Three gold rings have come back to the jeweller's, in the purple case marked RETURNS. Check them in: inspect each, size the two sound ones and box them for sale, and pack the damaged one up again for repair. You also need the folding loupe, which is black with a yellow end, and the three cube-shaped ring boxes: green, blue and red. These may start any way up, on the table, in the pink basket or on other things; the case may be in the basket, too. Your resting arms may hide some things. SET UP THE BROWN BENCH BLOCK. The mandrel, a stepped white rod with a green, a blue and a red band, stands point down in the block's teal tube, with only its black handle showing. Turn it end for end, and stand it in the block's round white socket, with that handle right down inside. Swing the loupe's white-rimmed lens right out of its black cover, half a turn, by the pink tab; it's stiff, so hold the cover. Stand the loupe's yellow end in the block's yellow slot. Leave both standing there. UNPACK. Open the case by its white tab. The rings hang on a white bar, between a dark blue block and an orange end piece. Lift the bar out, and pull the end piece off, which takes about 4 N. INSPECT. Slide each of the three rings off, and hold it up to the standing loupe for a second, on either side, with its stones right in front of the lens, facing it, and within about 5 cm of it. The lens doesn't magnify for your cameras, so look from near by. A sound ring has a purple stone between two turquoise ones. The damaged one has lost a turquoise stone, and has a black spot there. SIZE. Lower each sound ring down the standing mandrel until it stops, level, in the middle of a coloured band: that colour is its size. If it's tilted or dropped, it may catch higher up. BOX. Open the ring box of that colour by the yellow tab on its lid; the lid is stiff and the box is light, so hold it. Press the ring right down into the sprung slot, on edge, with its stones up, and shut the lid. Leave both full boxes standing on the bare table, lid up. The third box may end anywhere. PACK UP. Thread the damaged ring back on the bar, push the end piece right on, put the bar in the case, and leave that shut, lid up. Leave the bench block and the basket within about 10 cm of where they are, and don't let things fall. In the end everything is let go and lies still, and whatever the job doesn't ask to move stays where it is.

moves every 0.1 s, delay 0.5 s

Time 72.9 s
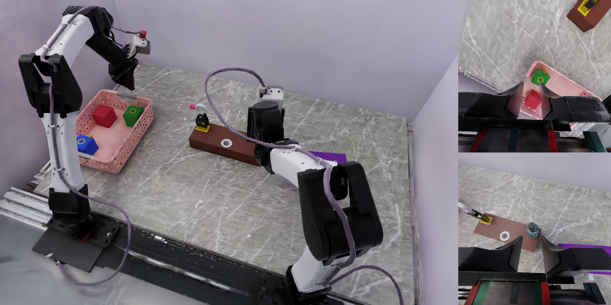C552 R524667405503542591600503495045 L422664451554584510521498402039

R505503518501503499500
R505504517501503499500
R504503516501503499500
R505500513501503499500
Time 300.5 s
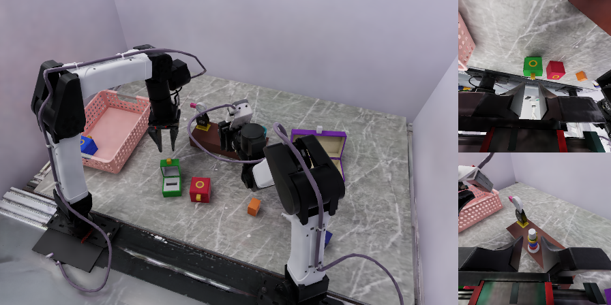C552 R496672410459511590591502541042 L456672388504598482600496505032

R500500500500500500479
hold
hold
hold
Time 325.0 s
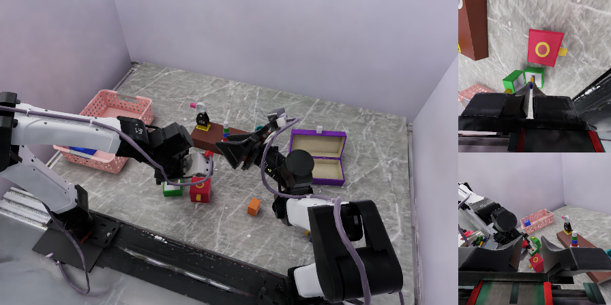C552 R495639371424476561552534578043 L462686371533592522501523403007

hold
hold
hold
L501502500
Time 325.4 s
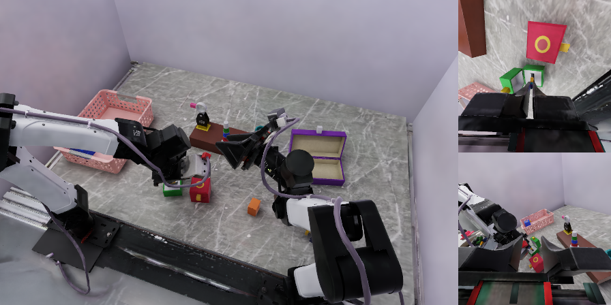C552 R495639371424476561552534578043 L460687371532592523502524403007

L501505501500499499494
L501506500
L500508499500498500494
L500505498
L501504497
L501504494498501501494
L501505492497502501494
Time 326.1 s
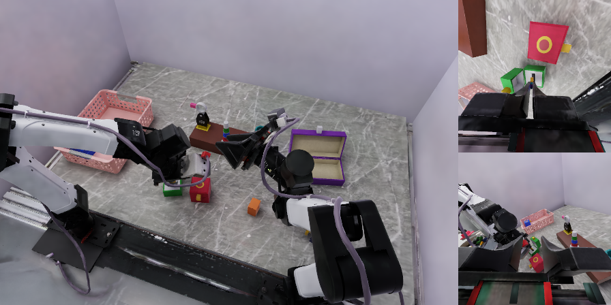C552 R495639371424476561552534578043 L460688371532592524503524403007

L501506491491504501494
L500508491486505501494
L500508492482505500494
L500507494479505501494
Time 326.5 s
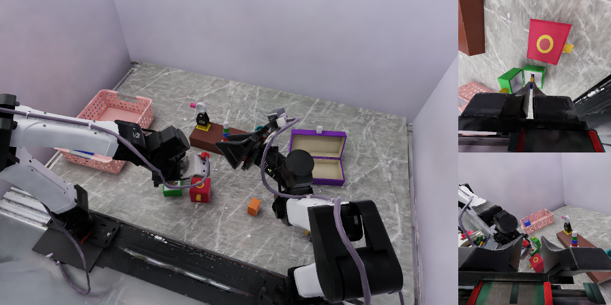C552 R495639371424476561552534578043 L459689371532591524505524403007

L501505495480505501494
L502503496482505501494
L502502495486505501494
L502503495490505501494
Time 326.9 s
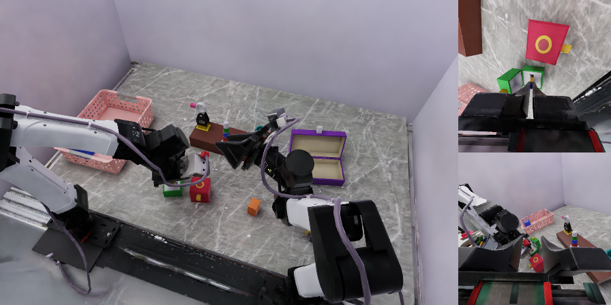C552 R495639371424476561552534578043 L459689371534592520505519402007

L502506495494504502494
L502507496496503502494
L502506496497503502494
L502505496497503502494
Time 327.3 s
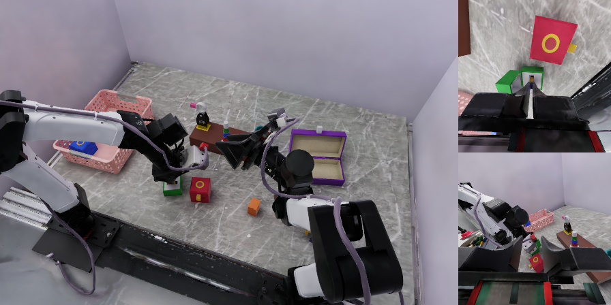C552 R495639371424476561552534578043 L459691372535594506507504400007

L502505496497503502494
L502505496497503502494
L503505496497503502494
L502505496497503502494
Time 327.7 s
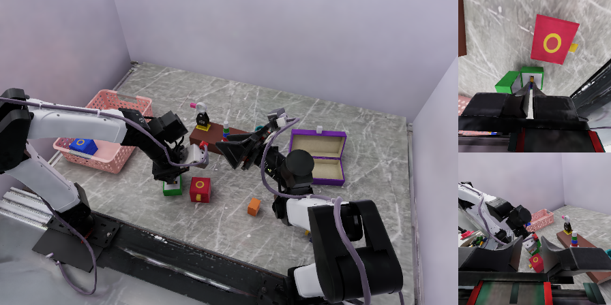C552 R495639371424476561552534578043 L459691373535594503507501400007

L502505496497503501494
L502505496497503501494
L502505496497503501494
L502505496497503501516
L502505496497503501516
L502505496497503501514
L503501496498503500500
L503500497
L503500497
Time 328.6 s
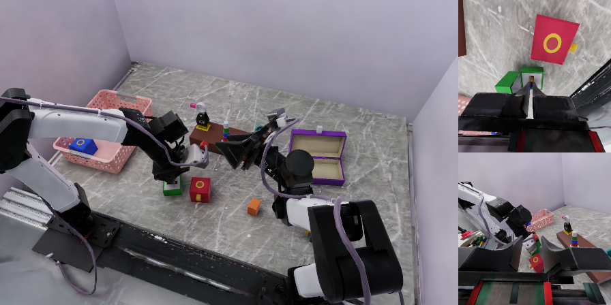C552 R495639371424476561552534578043 L459691373534594503507501400007

L503500497
L493485494497498502500
L483470492496495505500
L483450493495488506500
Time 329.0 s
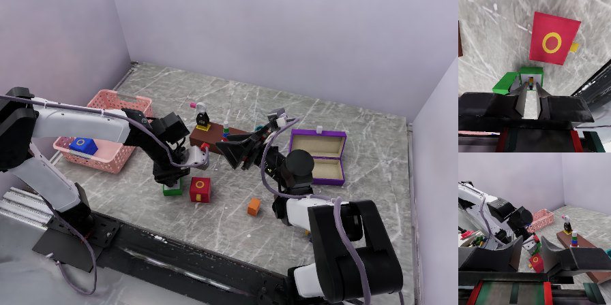C552 R495639371424476561552534578043 L459693372533594501506500400021

L486432497495482504500
L491437504495469504515
L490450507493459505515
L486472507490453509511
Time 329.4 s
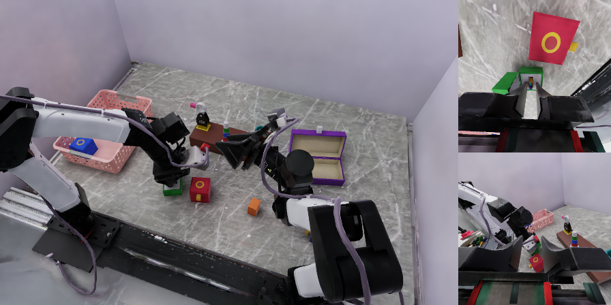C552 R495639371424476561552534578043 L458692372532595500505499400021

L485486507489451511500
L485495508488451513500
L486497508489450512500
L488495509490450511500
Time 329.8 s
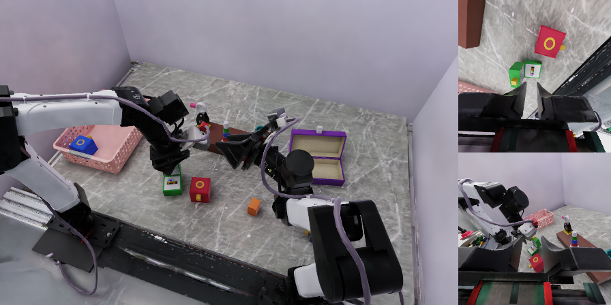C552 R495639371424476561552534578043 L460675373532595502520495402030

L489494509490450511500
L489493509490451511500
L489494509490451512500
L489495509490453511500
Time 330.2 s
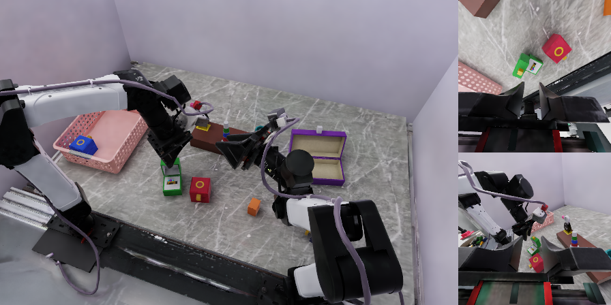C552 R495639371424476561552534578043 L459671376524597504559488420035

L490495510491455511500
L490495509492462510500
L491494508493467509500
L491494503496478508500
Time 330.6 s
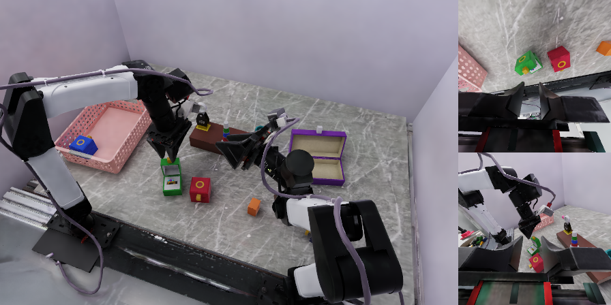C552 R495639371424476561552534578043 L459671379516599502586487450035

L491494500497486506500
L491494497499492505500
L491494498499495505500
L492494498500496504500
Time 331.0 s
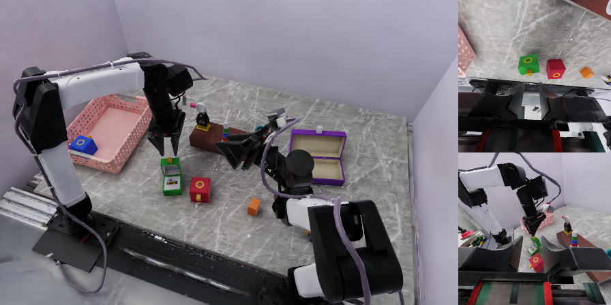C552 R495639371424476561552534578043 L458671384509600497599491493035

L491494498500497504500
L492495498500497504500
L494496499500498503500
L496497500
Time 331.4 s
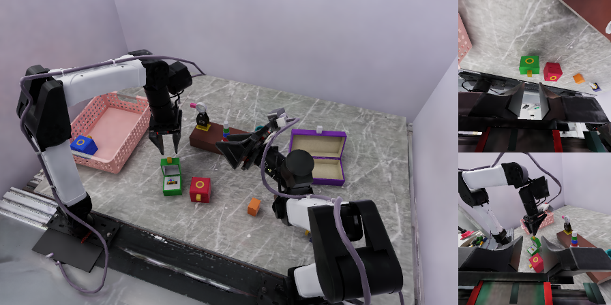C552 R495639371424476561552534578043 L458671385506600495600494506035

L498498501
hold
hold
hold
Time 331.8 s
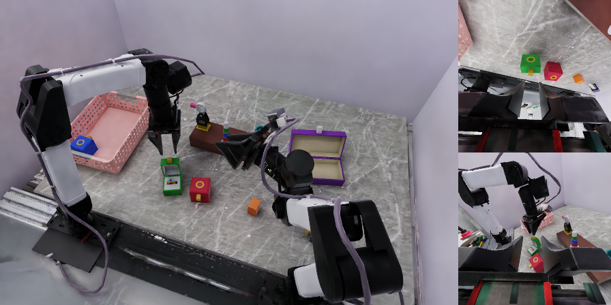C552 R495639371424476561552534578043 L457670385505600494600496509035

hold
L502507501502501498500
L504514502502502498500
L504518501503502498500
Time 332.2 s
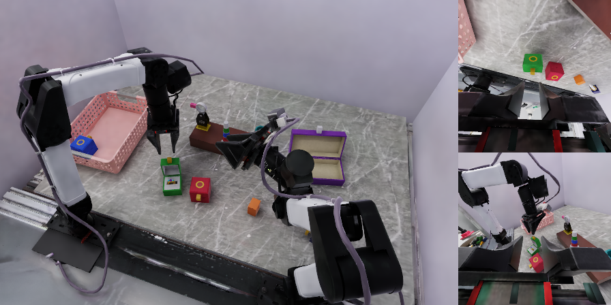C552 R495639371424476561552534578043 L456670385503600495599498510035

L503517500502502499500
L503516499
L503514499
L501515497
L500515497
L500515497
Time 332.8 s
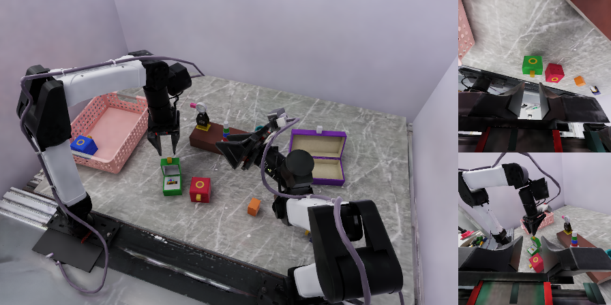C552 R495639371424476561552534578043 L456672385503600495599498510035

L501514497500502500500
L501511497
L502508497
L501508497
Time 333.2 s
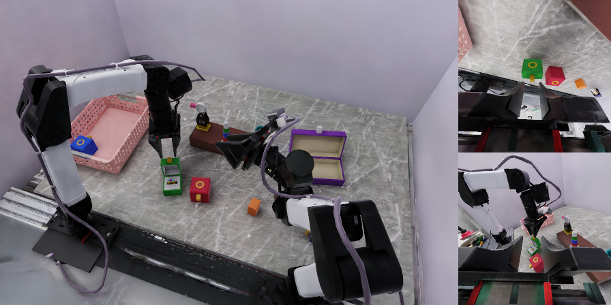C552 R495639371424476561552534578043 L456675385503600496599498510035

L501508497
L500508497
L500508496
L500507497
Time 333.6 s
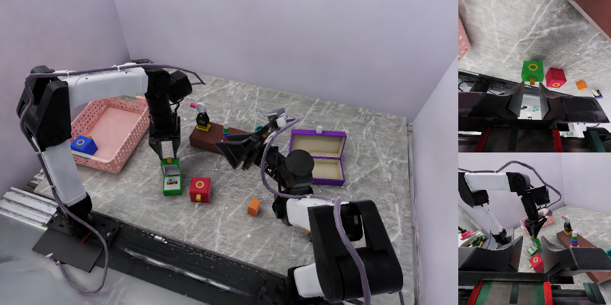C552 R495639371424476561552534578043 L456677385503600496599498510035

L501504498
L502501499
hold
hold
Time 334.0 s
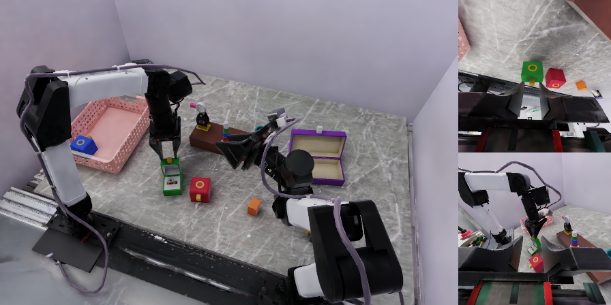C552 R495639371424476561552534578043 L456678385503600496599497510035

hold
hold
hold
L499500499500500500464
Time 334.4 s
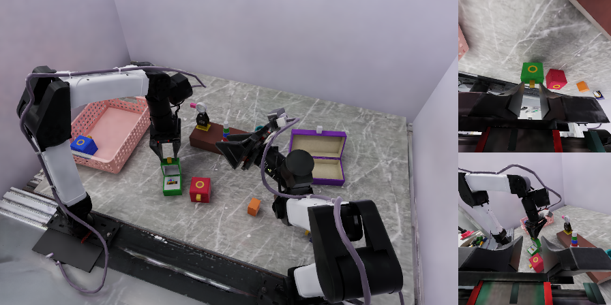C552 R495639371424476561552534578043 L456679385503600496600497509035

L499501499500500500464
L499500499500500500477
L499500499500500500490
L499500499500500500489
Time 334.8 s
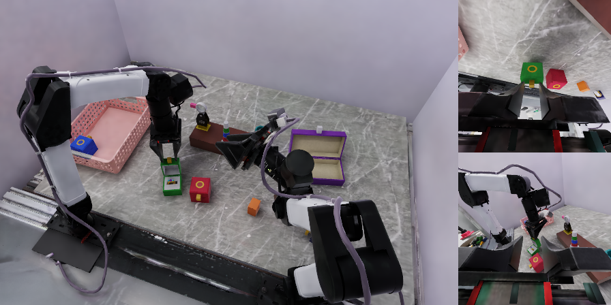C552 R495639371424476561552534578043 L456679385503600496600497508035

L499500499500500500489
hold
hold
hold
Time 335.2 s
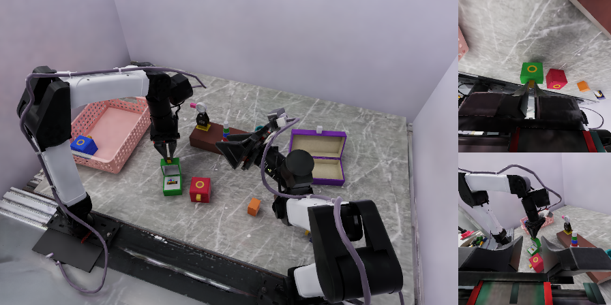C552 R495639371424476561552534578043 L456679385503600496600497508011

hold
L501499503513496501490
L502498506527493502490
L502496501539492503490
L501494499545490503490
L501495498546489502490
L500495497546489501490
L501498492542490500490
L502502488539491498490
L502509485528493497507
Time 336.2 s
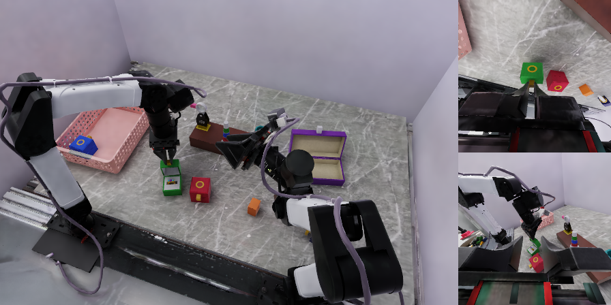C552 R495639371424476561552534578043 L457678381502598517600497506011

L503516481519494497500
L503521485511494497500
L503526486507495498500
L501526489505495498500
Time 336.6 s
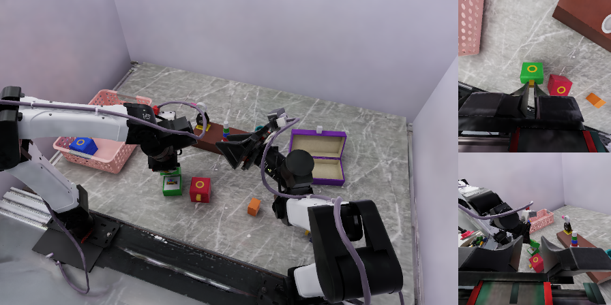C552 R495639371424476561552534578043 L457679375499583555600499505011

L500523493505496499500
L499519497504496499500
L498516499504497500500
L498511501503497499500
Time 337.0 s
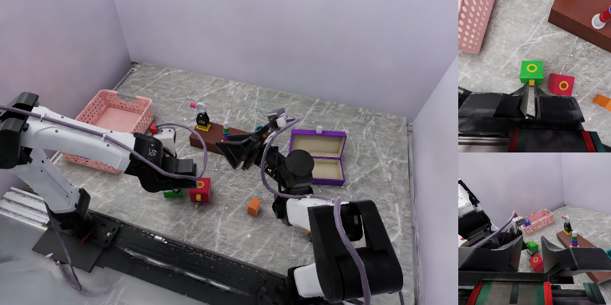C552 R495639371424476561552534578043 L458682369499570572600498503012

L498507502502497500500
L498505502502497500500
L498503502
L498503502
